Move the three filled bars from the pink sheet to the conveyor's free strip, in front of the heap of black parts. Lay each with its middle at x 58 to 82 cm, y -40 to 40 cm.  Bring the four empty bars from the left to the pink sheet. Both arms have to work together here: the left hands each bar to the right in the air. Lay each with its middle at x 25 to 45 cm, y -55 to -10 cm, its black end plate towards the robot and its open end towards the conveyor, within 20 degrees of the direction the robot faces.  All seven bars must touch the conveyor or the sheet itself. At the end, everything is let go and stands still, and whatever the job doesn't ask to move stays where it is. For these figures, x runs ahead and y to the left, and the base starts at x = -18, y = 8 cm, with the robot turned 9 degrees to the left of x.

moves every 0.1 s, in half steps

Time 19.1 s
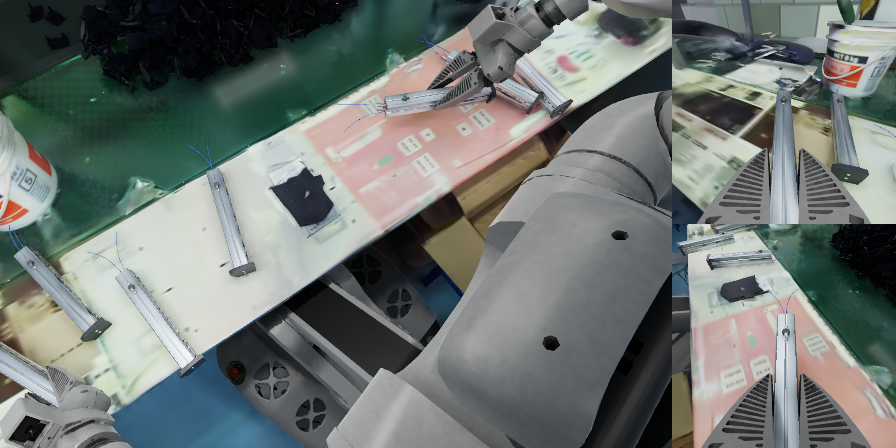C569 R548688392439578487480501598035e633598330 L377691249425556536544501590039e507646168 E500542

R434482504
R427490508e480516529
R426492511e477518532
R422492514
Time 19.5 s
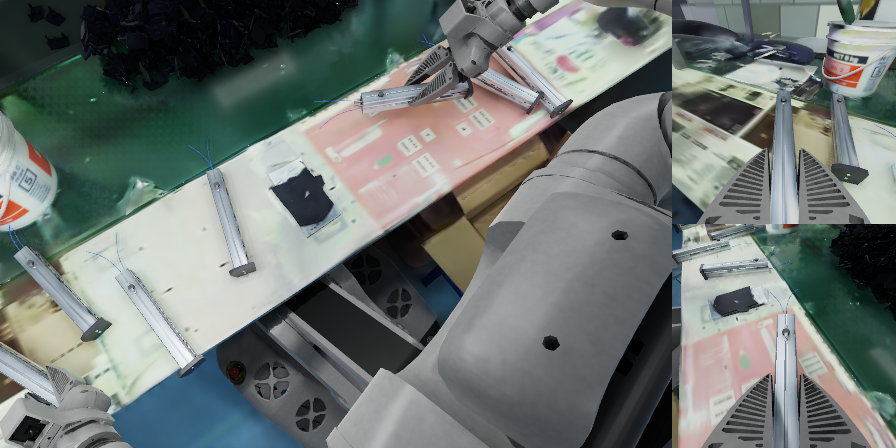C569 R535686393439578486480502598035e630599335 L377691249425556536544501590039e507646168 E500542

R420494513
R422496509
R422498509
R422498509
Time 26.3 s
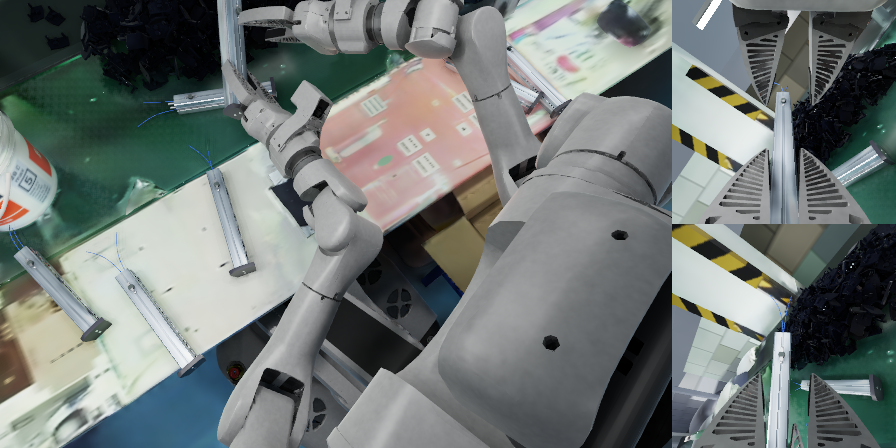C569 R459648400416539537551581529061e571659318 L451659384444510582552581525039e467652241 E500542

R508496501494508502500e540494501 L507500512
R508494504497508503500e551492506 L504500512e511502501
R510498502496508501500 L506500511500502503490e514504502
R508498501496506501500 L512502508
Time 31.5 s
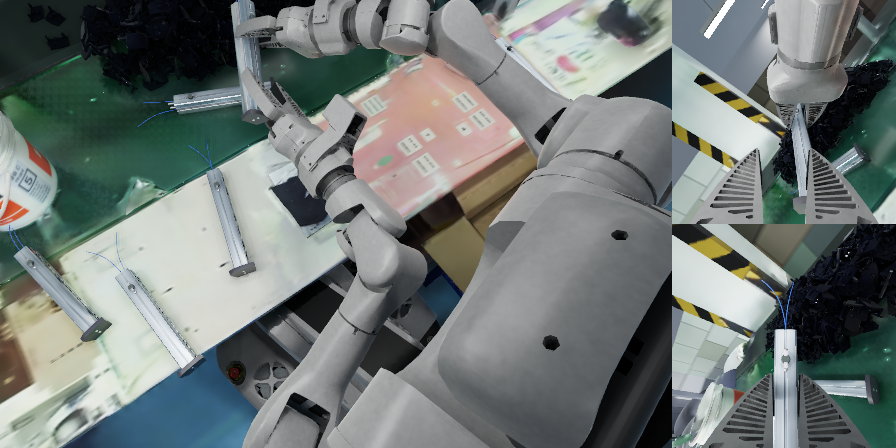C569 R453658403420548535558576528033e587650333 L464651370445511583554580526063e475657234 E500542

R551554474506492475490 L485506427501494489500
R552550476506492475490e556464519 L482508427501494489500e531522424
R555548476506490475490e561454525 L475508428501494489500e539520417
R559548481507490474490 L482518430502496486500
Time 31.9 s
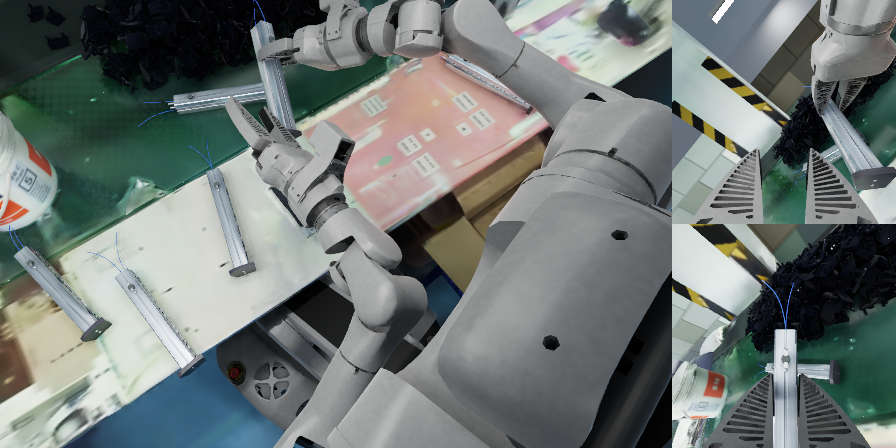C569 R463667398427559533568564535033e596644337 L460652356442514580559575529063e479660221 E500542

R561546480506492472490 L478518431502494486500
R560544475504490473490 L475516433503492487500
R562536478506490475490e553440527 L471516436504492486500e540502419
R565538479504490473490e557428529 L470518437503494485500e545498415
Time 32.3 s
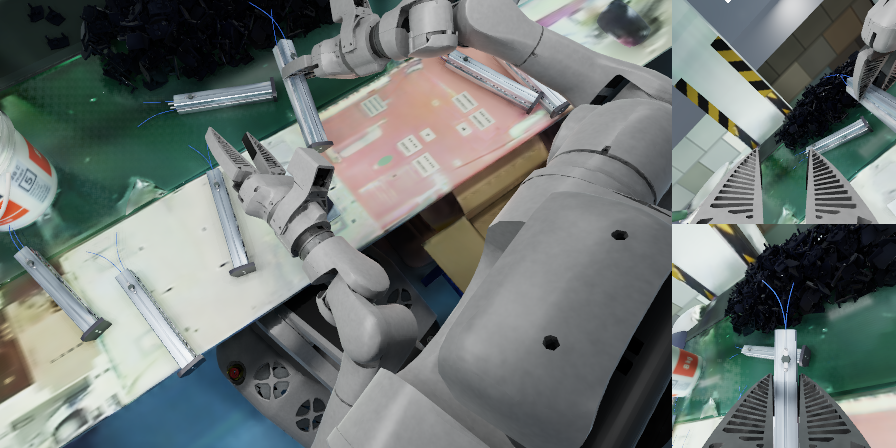C569 R475675394436570531575550542033e604636340 L453654344439517577563569535063e484661207 E500542

R566538477504490473490 L474524439503494485500
R569534480504490473490 L471522439503492485500
R571530476504490473490e535442515 L470522440503492485500
R571526479504490473490e536434520 L465520441503492485500
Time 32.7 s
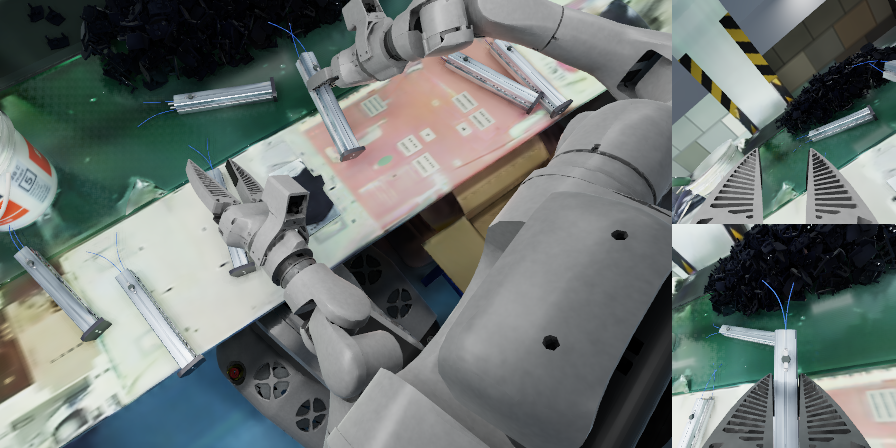C569 R488679392447579530580536548033e610626343 L445658332437522574568561540063e489659193 E500542

R572530475502490473490 L465522444503492485500
R575528478502490473490 L465520444503492485500e532478438
R573522480503490475490e521454507 L463522445504492486500e535478441
R573518482503492475490e523448507 L467526447505492483500
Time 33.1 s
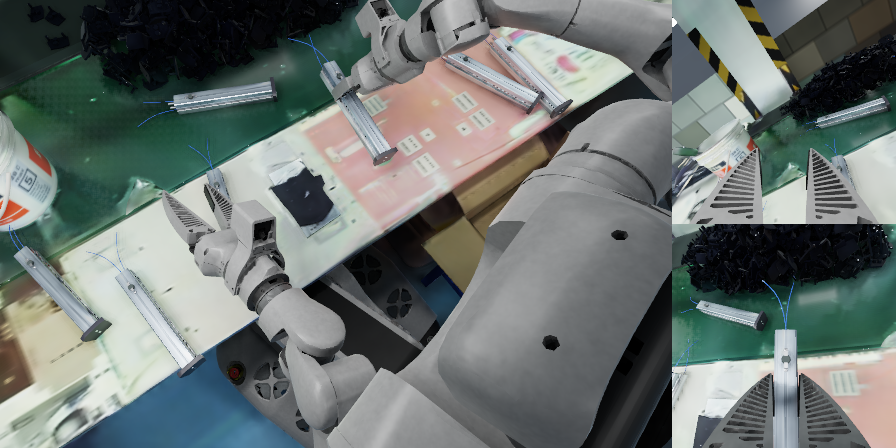C569 R501682389458586530582521554033e615617345 L436662321434526571571553546063e494655182 E500542

R577526474502490473490 L466526448505492483500
R575526478500490474490 L463522450505492483500
R569530480500492477490 L466522455503492485500
R560534482499494480490 L473520463503494487500
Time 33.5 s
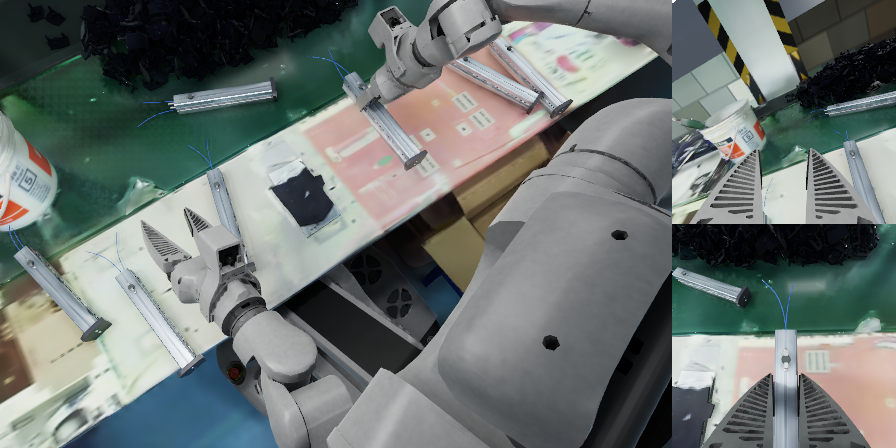C569 R514686386470591529581508559033e618609346 L428666311433531567573544552063e498651175 E500542

R550532486500494484490 L479516471504494489500
R529520492500496490490 L492508483502496493500
R516516495501498494490e504476505 L493506488501498494500
R512518498e504474505 L489506486502498496500
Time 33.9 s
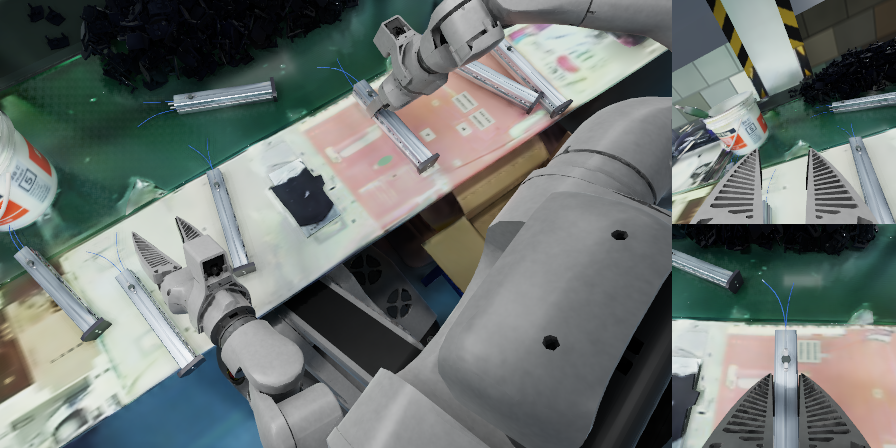C569 R518689385474592529579503561033e619605346 L424667308433533566573540555063e501649172 E500542

R515526493499500496490 L487510484502498496500
R512520496 L494508489501498494500
R507514502 L495508491
R507514499500500497490 L494506492502498496500
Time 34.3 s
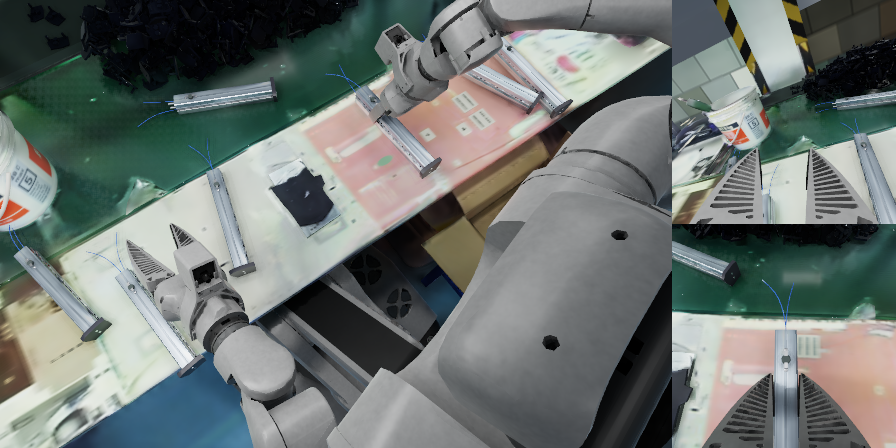C569 R520692384475593528579502561033e620604346 L422669305433535565574538556063e502649171 E500542

R507512499e499484506 L494504492e517498499
R507512502e499482506 L495504494502498496500
R512516498 L495506491
R507510499 L497504493
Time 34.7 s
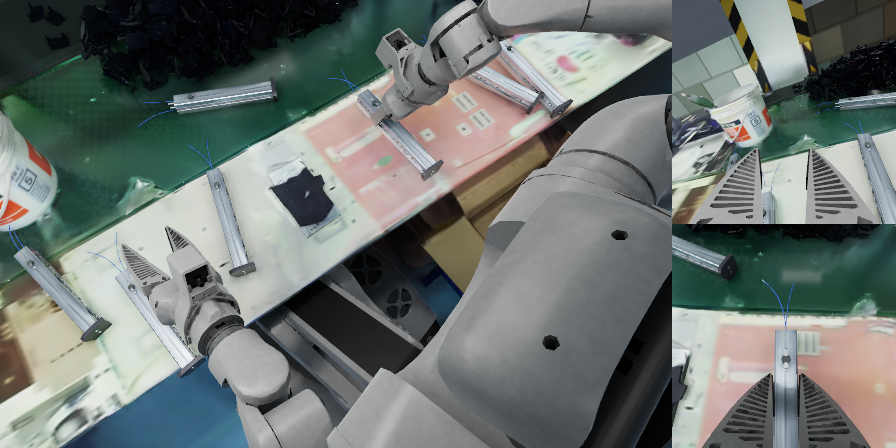C569 R521694384476593528579502561033e620602346 L421669304432535565574536557063e505648171 E500542

R501504502 L500504497
hold
hold
R504502502
R504502502
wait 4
R500516500499500498490 L483510485502496493500
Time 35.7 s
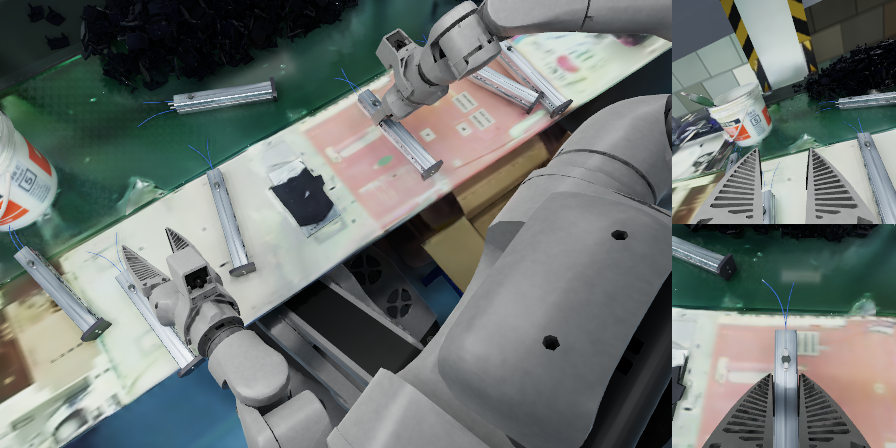C569 R521695385476593529579501561033e620602347 L420670303433536564574535558063e505648171 E500542

R499532498 L465520469503492487500
R500540497 L455524459503490485500
R500538497 L452528456505490483500
R500530497 L451528455505490483500
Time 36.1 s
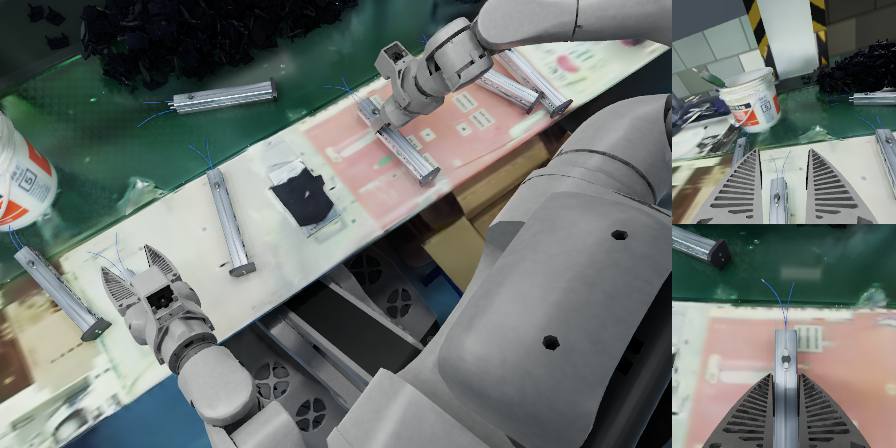C569 R521702384477593528579501561033e619602347 L411674295432541561573526563063e508648172 E500542

R499520498 L452530456505488483500
R499510498499500498523 L451530458505488483500
R499504498499500498523 L449528459505490483500
R499476498500500500521 L449526459505490483500
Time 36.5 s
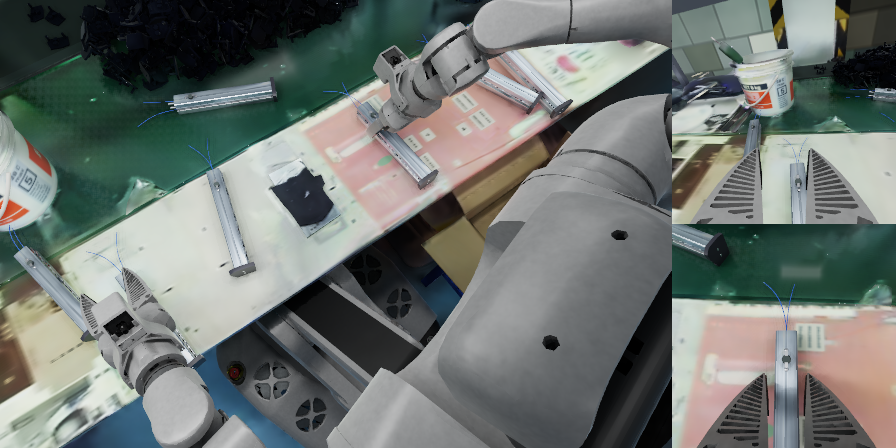C569 R521704384477593528579501561051e618601348 L401680286433547558571515569063e509649175 E500542

R500452500500500500505 L449524459505488483500
R507440499 L449524459505488483500
R514438502501498502500 L449526462505490483500
R535454508504496505500 L450524463505490483500
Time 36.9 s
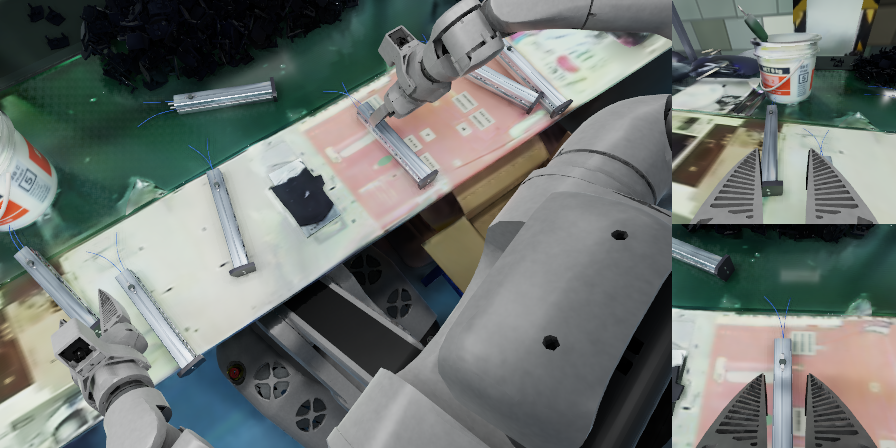C569 R523692385476593529579501561053e621602345 L391685277435553554566505575063e507652179 E500542

R553472514505494506500 L450522463504490486500
R565484517507494505500e554494433 L469512481504494492500
R569490519507494505500e550490429 L490504498
R576502511504492505500
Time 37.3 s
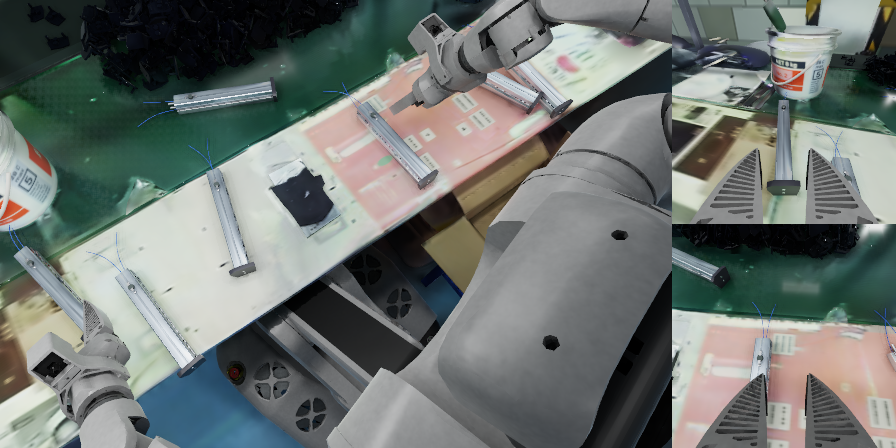C569 R534689390470590532576502565053e631602332 L386687274436555553564500577063e504654181 E500542

R575502514504494505500
R572502516505494506500
R569500519506494508500
R569498519506496508500
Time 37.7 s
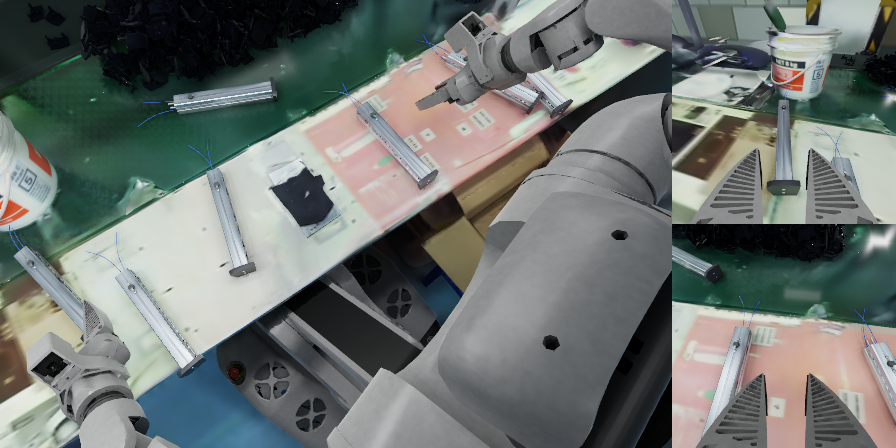C569 R547689394463586535572502570053e637604316 L386687274436555553564500577063e503654181 E500542

R568498517505496506500
R569502516505494506500
R569500522506496508500
R570500520506496508500
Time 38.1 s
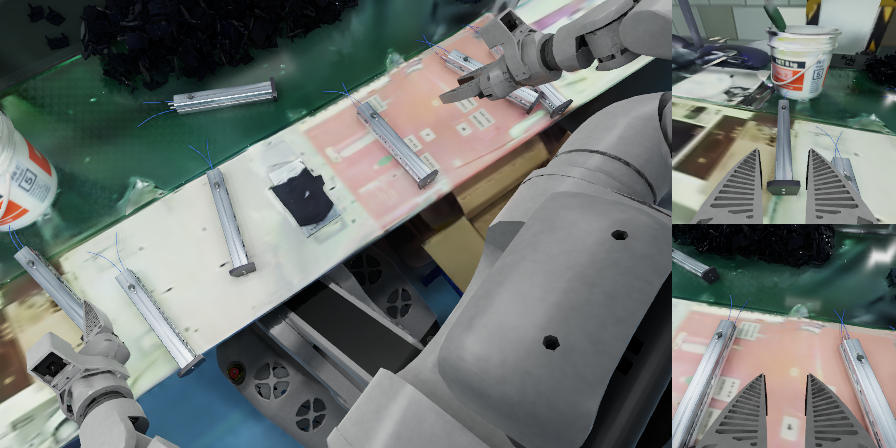C569 R560688399457582537568503573053e640602304 L386687274436555553564500577063e503654182 E500542

R570502520506496508500
R570504520506496508500e502502455
R569502522506494508500e498512463
R566498524506494508500
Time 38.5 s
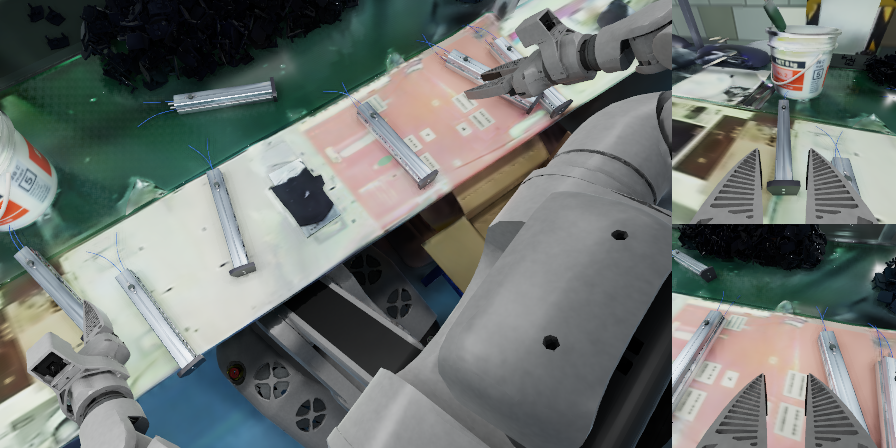C569 R574689403451579538564503577053e641601296 L386687274436555553564500577063e503654182 E500542

R564498525508496507500
R566500524508496507500
R564500523506494508500e492524491
R539500517505498506500e493524495
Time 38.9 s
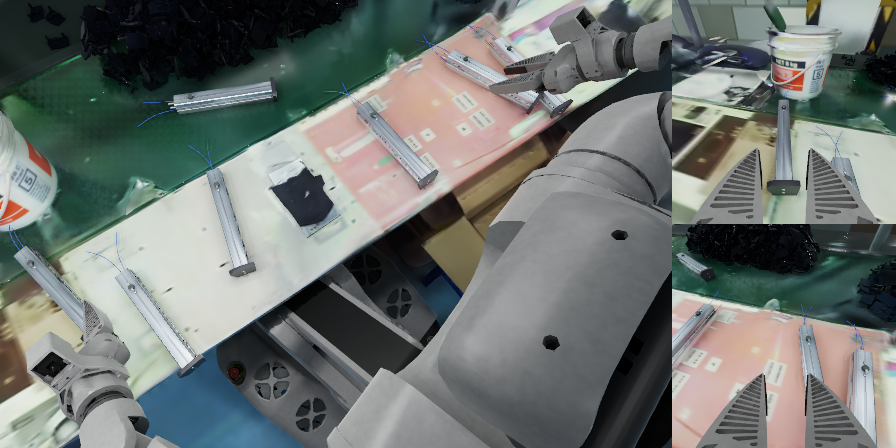C569 R586689407446575539561502579053e641602294 L386687274436555553564500577063e503654182 E500542

R529498517505498506500
R533498515505496506500
R538498516504498505500
R519498511
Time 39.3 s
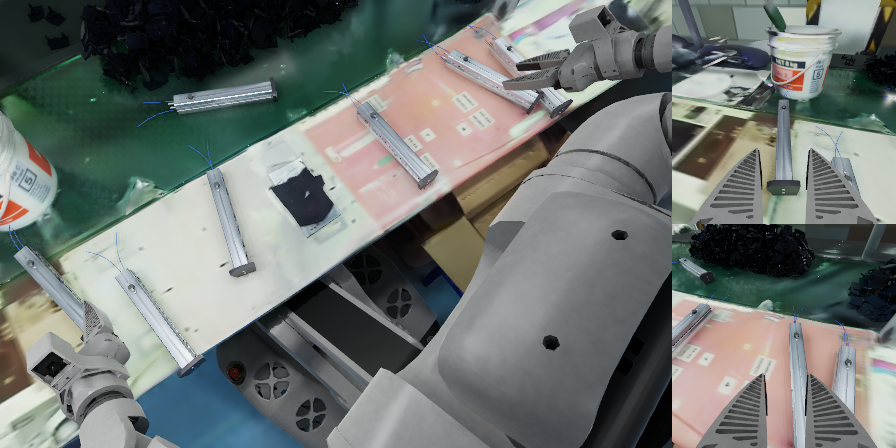C569 R593689409443572540560502580053e640605294 L386687274436555553564500577063e503654182 E500542

R516500510503498503500
R515500509
R516500510504498502500
R511498507
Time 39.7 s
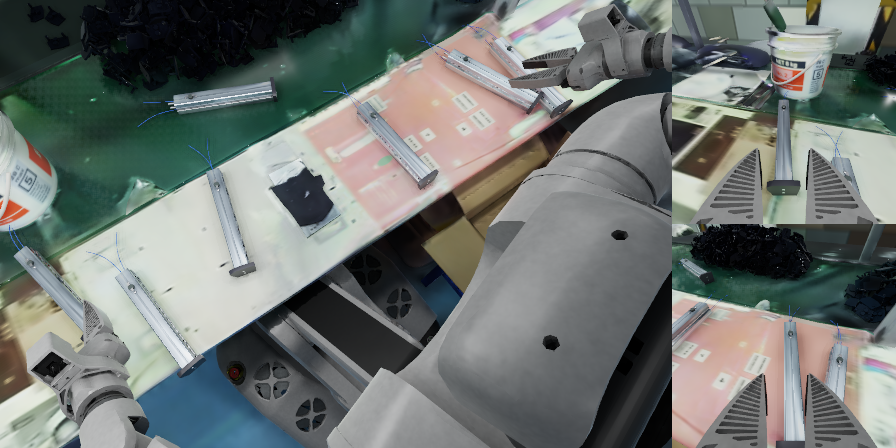C569 R597689411442570541558501581053e639606295 L386687274436555553564500577063e503654182 E500542

R508500507503498503500
R508500507
R508500507
R507498505501498502500
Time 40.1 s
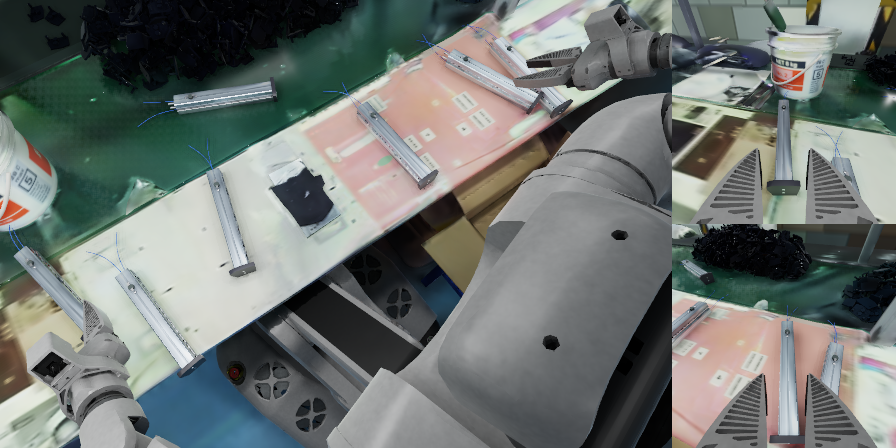C569 R599689411441570541558501582053e639607296 L386687274436555553564500577063e503654182 E500542

R505498506
R501500504
R497500503
R496500501
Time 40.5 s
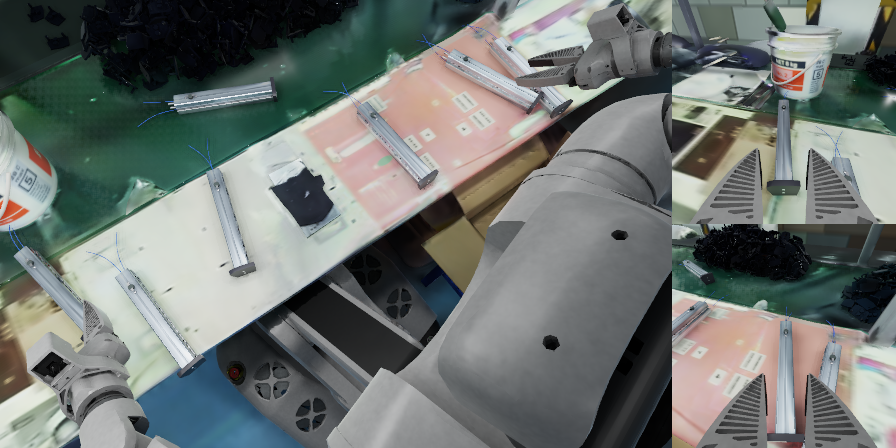C569 R600688412440569541557501582053e639608297 L386687274436555553564500577063e503654182 E500542

R496500501
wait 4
R484512513 L486514511
R468526523 L470528524
R458534534 L458532531
R456536535 L454534532
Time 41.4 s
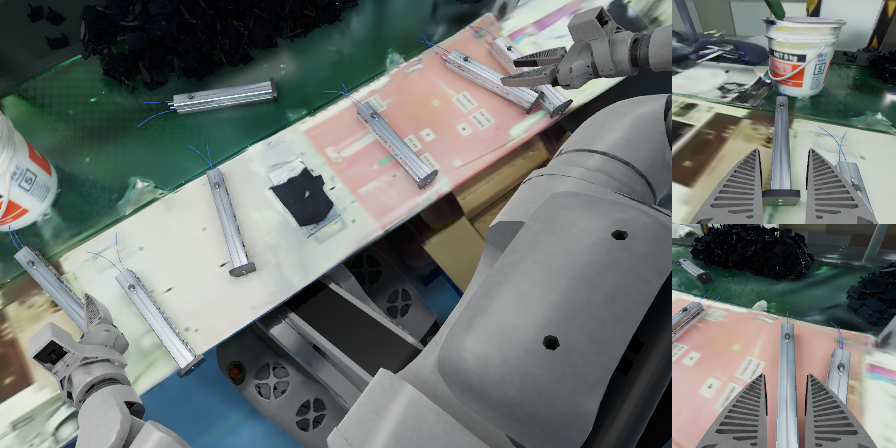C569 R593694416440569540557501582053e637612301 L381694279437556553564499577063e499656185 E500542

R459540533 L457536529
R464544529 L460538527
R473544524 L466538522
R481542521 L468536518
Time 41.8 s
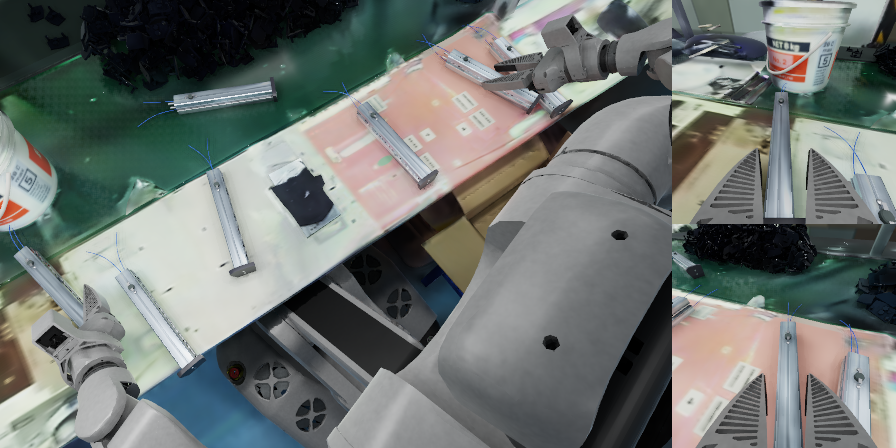C569 R586703420440569540557502582053e635617306 L375703284437556553564499577063e494658189 E500542

R491522515501502502460 L479520509500498503460
R498504510501502502460 L488502502500498503460
R501498504502500499465 L496496498498498501460
R501498502502500499465 L496498498498500501462
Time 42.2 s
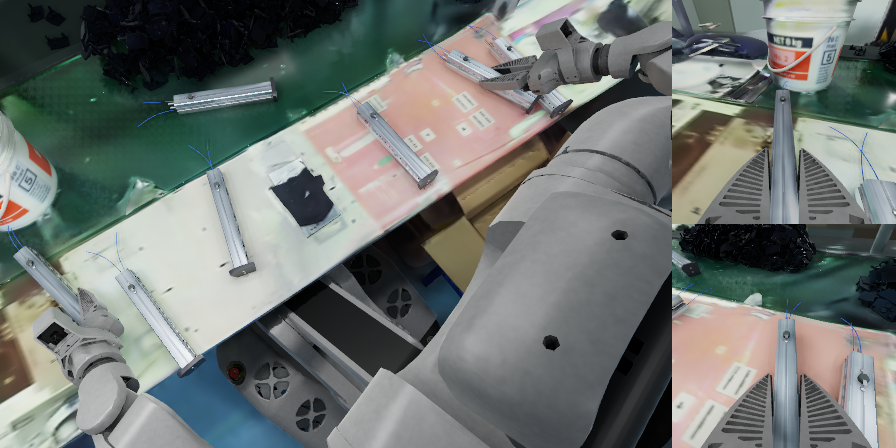C569 R586705422440569541557501582036e633618307 L373705285436556552563500577039e493658190 E500542

R501498502500500500465 L497498500498500501462
L497496500500500503462
R501476502 L499472498
R500452500 L499450498
R500434497 L499432498
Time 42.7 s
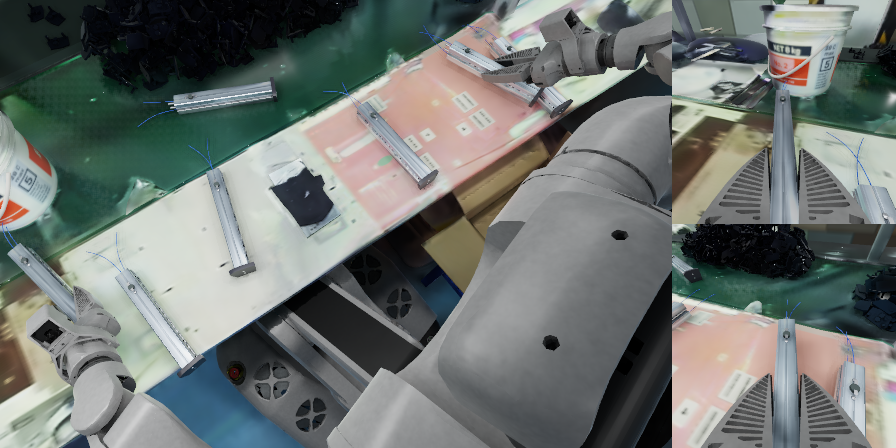C569 R585698423440569541557501582036e635616307 L373699285435556552563501578039e492658191 E500542

R502430493 L497422500
R502458493 L498448504
R502492493 L499478506
R502502496 L501496502
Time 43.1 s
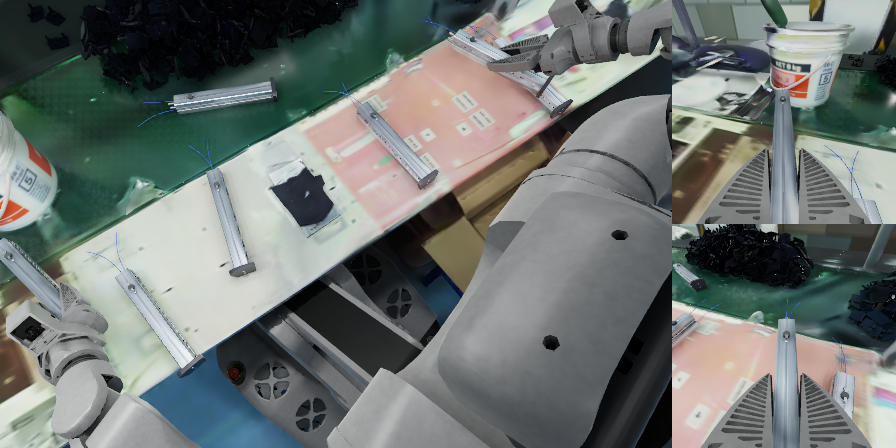C569 R586691423440569541557501582036e637612306 L373691285435556552563501578039e489658191 E500542

L501498502
hold
R500502497 L503498503
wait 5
R484482500500498500490
R466466499500494500490
R441468504503490500490
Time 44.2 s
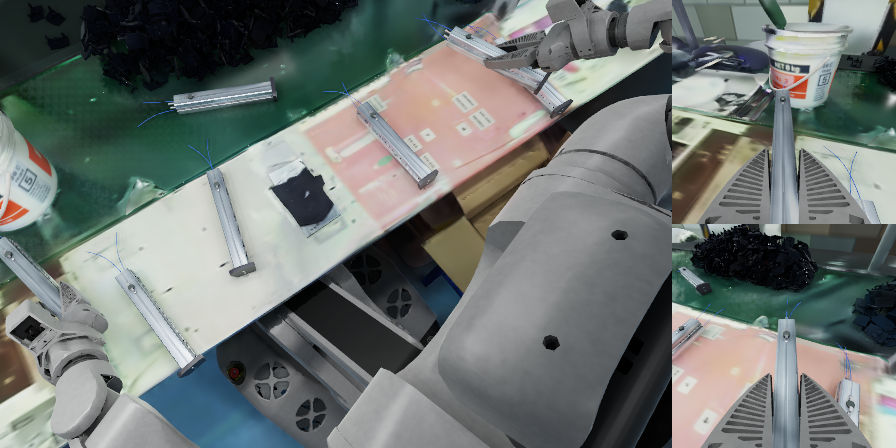C569 R581688422439569539555501583036e637611307 L373691285435555552563501578039e489658191 E500542

R430482505502486499490
R427488505500486500490
R425490506500486500490
R421494507501486502490
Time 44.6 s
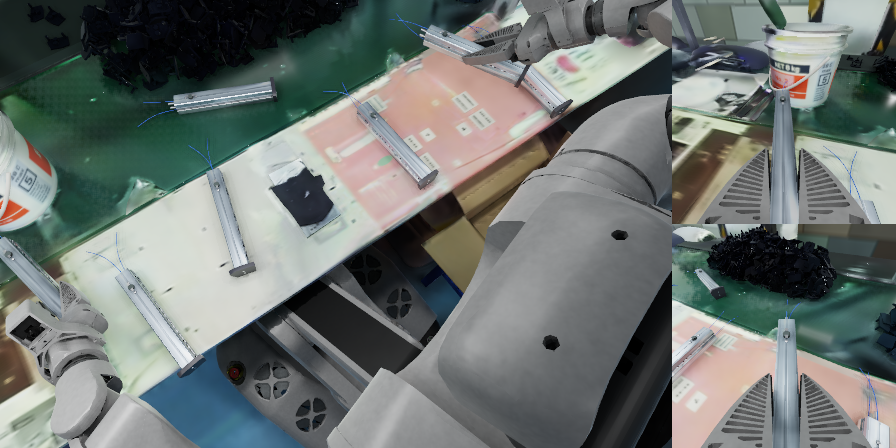C569 R568686422436569533547502588036e636610313 L373691285435555552563501578039e489658191 E500542

R421496507503486500490
R421496507503486500490
R421496507500484500490
R424496507500486500490
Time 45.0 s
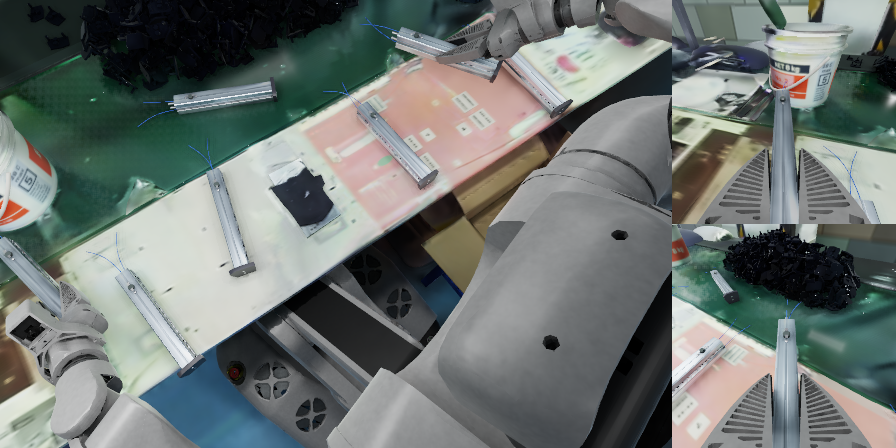C569 R553686423433569526538502592036e633611321 L373691285435555552563501578039e489658191 E500542

R422496509503486500490
R421496507503486500490
R423494510503486500490
R423494510501486502490
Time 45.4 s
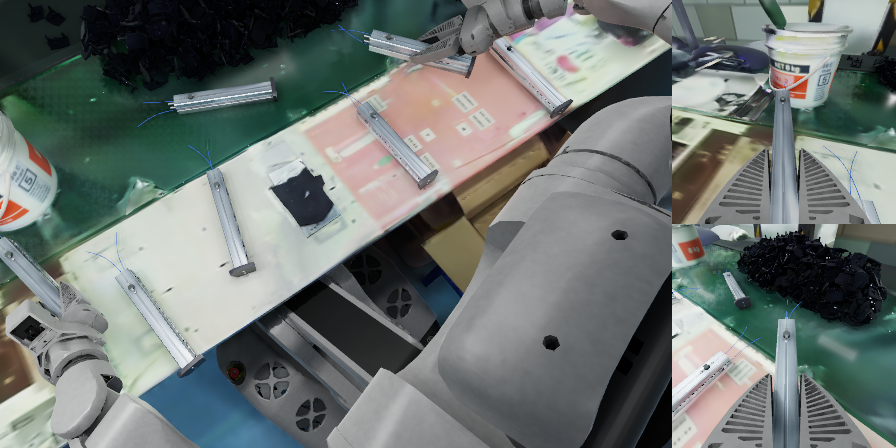C569 R539687423431570520529502596036e629611330 L373691285435555552563501577039e489658191 E500542

R422494511500486500490
R422492511503486500490
R421490510503486500490
R421492510503486500490
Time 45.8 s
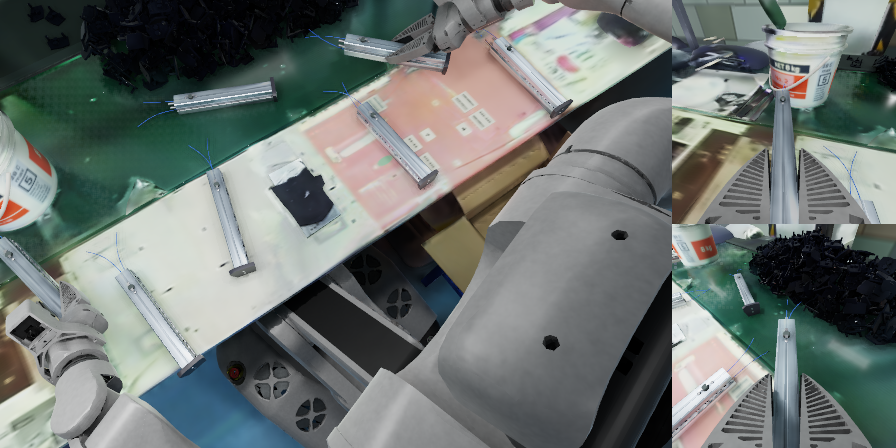C569 R525688423430570513520503598036e622611340 L373691285435555552563501577039e489658191 E500542

R418488512504484502490
R419488514504484502490e455504549
R419484514504486502490e452504549
R415476519505486503490
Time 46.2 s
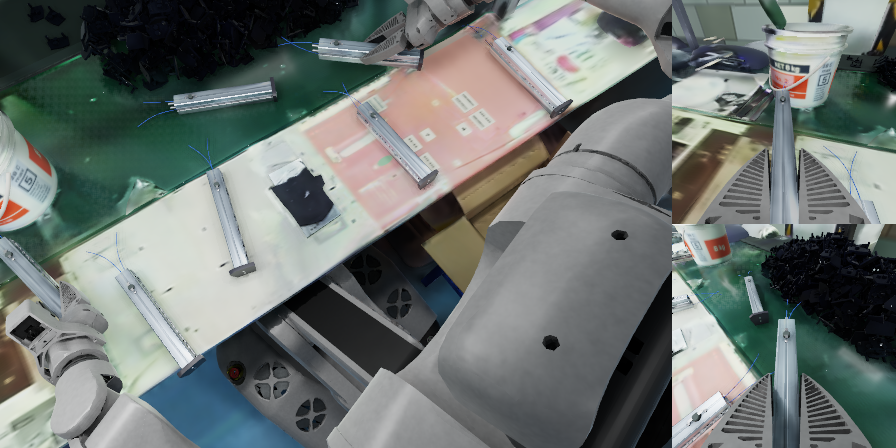C569 R511689423429570505510503599036e614611349 L373691285435555552563501577039e489658191 E500542

R416480516504486502490
R417480518504486502490 L509480508501504504490
R415476522507486502490e445482552 L518462516500510510490
R416472526510484502490e441518542 L534464526501516520490
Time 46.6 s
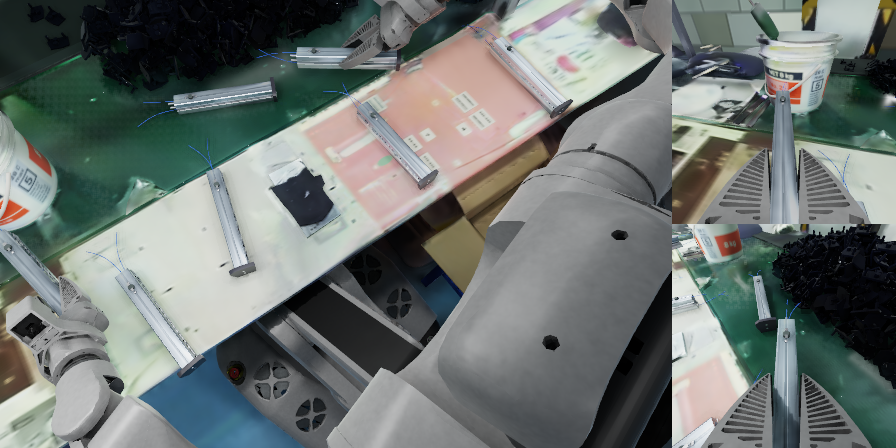C569 R500692422431572498501504600036e604608358 L375686287435552556567504575039e490657188 E500542

R397456529508484507490 L541470531500522528490
R381454531508484509490e408578533 L548486531498524530490
R372460529508482509490e389588531 L548492531497524528490
R368470521503484510490e378578527 L550498534499522527490
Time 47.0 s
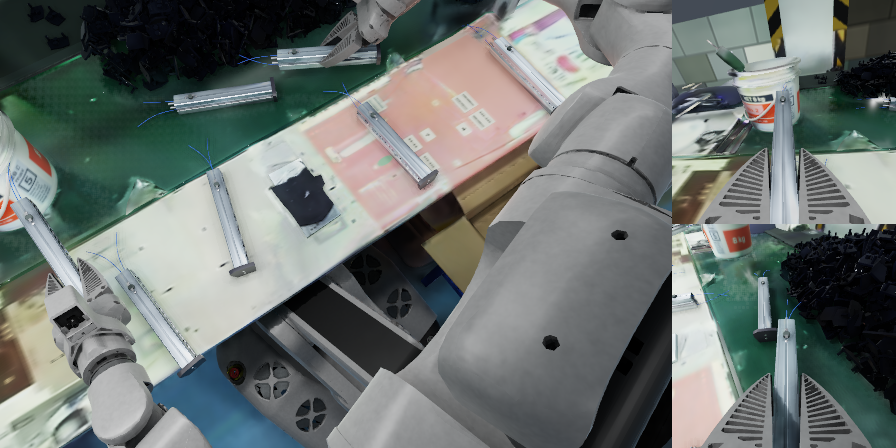C569 R486693425431572492491502600036e591619362 L384681295436538566576518563039e496653178 E500542

R376476518502486512490e381554524 L549498535500522528490
R406500517502490509490 L549498538499520527490
R428520512502490506490 L547496539497518525490
R454538506503494503490 L545492543496516524490
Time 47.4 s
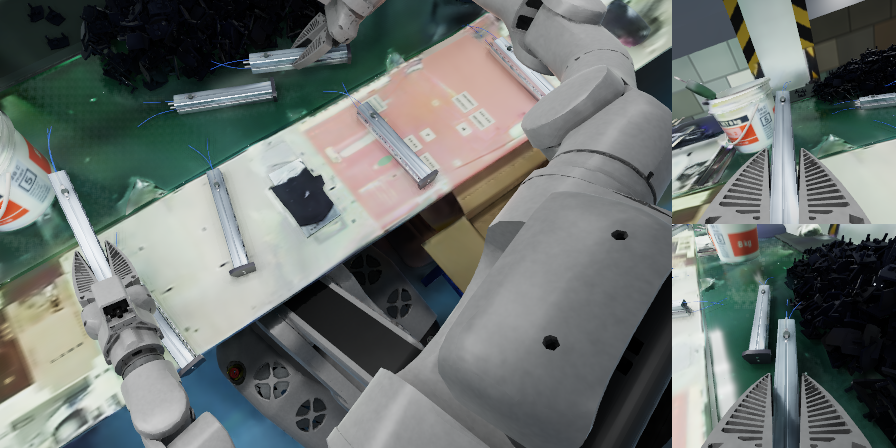C569 R472698426430571487484503599036e573627365 L394680304440527575579533552039e497650173 E500542

R469546507 L542492543498516522490
R487544506 L541490544498514520490
R491534505 L539488546496512521490
R493512503503498503517 L539486548498510520490
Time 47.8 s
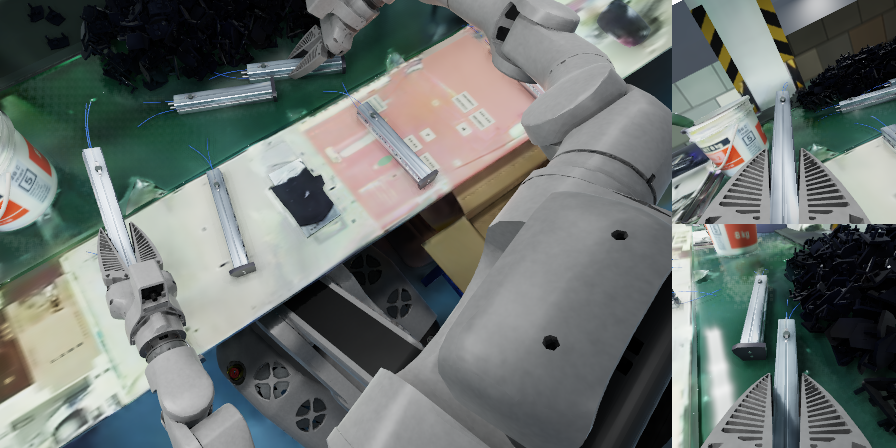C569 R469706427430570487483502599036e567630364 L403678313444521580579544543039e495649172 E500542

R495500504503498503517 L537484550498508517490
R498470504503500500516 L536482551498508517490
R497446503502500499505 L534480549498506517490
R501432502498504501500 L533482551497506515490
